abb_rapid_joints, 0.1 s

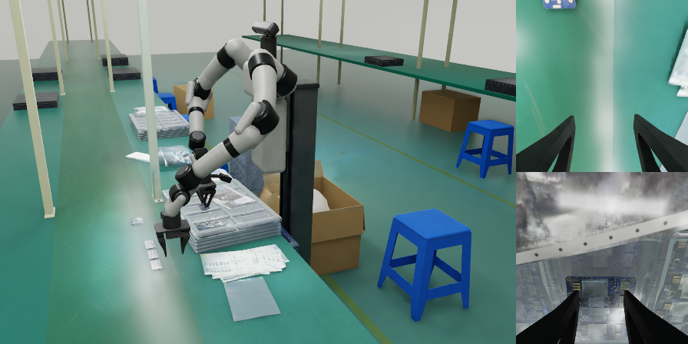R joints -42 36 -90 -105 -65 -16 -61, 283 -26 91, -1 -1 -100, -11 99 -1, 37. L joints -37 54 -58 -79 -16 13 -54, 469 348 106, 0 1 -100, -100 0 0, 49. Torso joints 680. Base. Camera 649 1680 853, -31 -89 -34, -95 33 0
T_ROB_R: MoveAbsJ [-41.7,35.7,-90.1,-104.9,-64.6,-16.3,-61.5], vmax, fine, tool0;
T_ROB_R: g_MoveTo 37.2;
T_ROB_L: MoveAbsJ [-37.0,54.4,-58.5,-78.9,-15.9,13.2,-54.2], vmax, fine, tool0;
T_ROB_L: g_MoveTo 49.1;
Set_torso [680.0];
Set_base [0.0,0.0,0.0];

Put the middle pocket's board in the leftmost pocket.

T_ROB_R: MoveAbsJ [-41.6,35.7,-90.0,-104.9,-64.7,-16.3,-61.5], vmax, fine, tool0;
T_ROB_R: g_MoveTo 40.6;
T_ROB_L: g_MoveTo 49.8;
Set_base [0.0,-0.1,0.0];
